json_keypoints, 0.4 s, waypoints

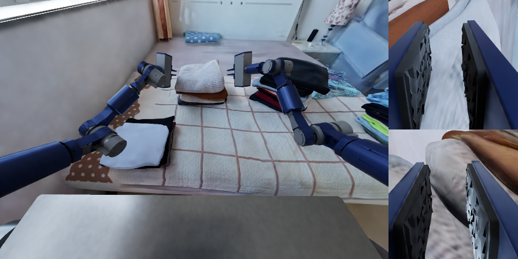R 871 -220 186, 85 23 -48, -46 -13 -88, 16. L 869 118 177, 85 -24 -46, 44 -12 89, 15. Base. Camera 116 0 539, 65 -1 -76, 0 -100 2
{"right": {"points": [768.7, -247.3, 242.9, 878.8, -217.5, 201.6, 862.5, -222.3, 170.1]}, "left": {"points": [766.4, 147.3, 232.7, 876.6, 116.2, 192.9, 861.1, 120.3, 162.1]}, "base": [0.0, 0.0, 0.000]}

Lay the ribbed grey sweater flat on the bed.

{"right": {"points": [772.4, -247.4, 222.2, 882.5, -216.7, 181.8, 866.7, -221.5, 150.6]}, "left": {"points": [766.4, 144.2, 218.0, 876.6, 114.0, 177.6, 861.6, 117.8, 147.8]}}
